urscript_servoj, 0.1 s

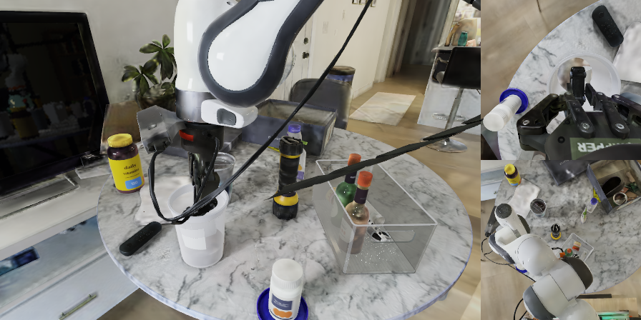R joints 29 35 5 -107 0 146 142, 532 380 132, 1 9 -100, 95 -32 -2, 29. Camera 148 597 444, 69 -57 -45, -63 -77 0
servoj([0.5121, 0.6080, 0.0948, -1.8646, -0.0053, 2.5554, 2.4744])
rq_move(172)

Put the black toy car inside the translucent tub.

servoj([0.5165, 0.6530, 0.0916, -1.8367, -0.0097, 2.5920, 2.4770])
rq_move(255)
